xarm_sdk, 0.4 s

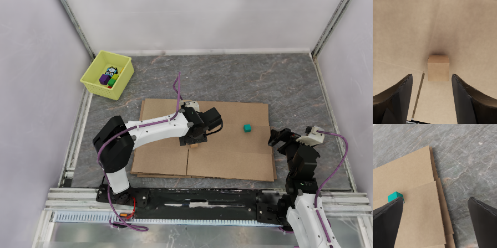R 275 -288 117, 97 -1 -24, -10 -92 -38, 85. L 236 62 81, 42 17 -89, 30 -95 -4, 51. Camera -166 -6 977, 46 10 -88, 13 -99 -4
right.set_servo_cartesian([275.1, -287.9, 116.7, -122.7, -63.4, -60.5])
right.set_gripper_position(850)
left.set_servo_cartesian([236.4, 62.1, 80.8, -177.3, -26.7, 16.0])
left.set_gripper_position(504)

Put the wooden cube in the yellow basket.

right.set_servo_cartesian([275.2, -287.8, 116.9, -122.5, -63.4, -60.6])
left.set_servo_cartesian([241.9, 56.1, 60.4, -179.0, -27.5, 16.3])
left.set_gripper_position(514)
